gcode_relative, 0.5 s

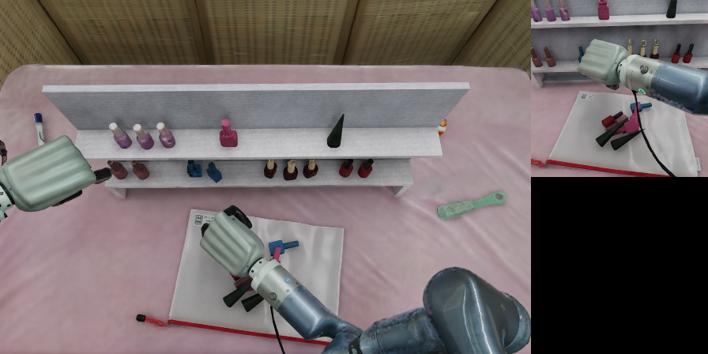R 396 45 112, 18 19 -96, 42 87 25, 22, tips -27 96 110, -47 120 133, -43 80 86, -55 81 70, -70 83 57. L 434 272 251, 7 -10 -99, 54 -83 12, 23, tips 5 95 116, 22 119 139, 25 80 89, 38 82 73, 54 83 61. Camera 222 -27 857, 36 1 -93, 2 -100 0

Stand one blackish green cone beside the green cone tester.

T1 G91 G1 X-47.8 Y-21.8 Z-27.3 A9.5 B23.8 C-10.5 S29.1
T2 G91 G1 X0.0 Y0.0 Z0.0 A0.0 B0.0 C0.0 S30.7
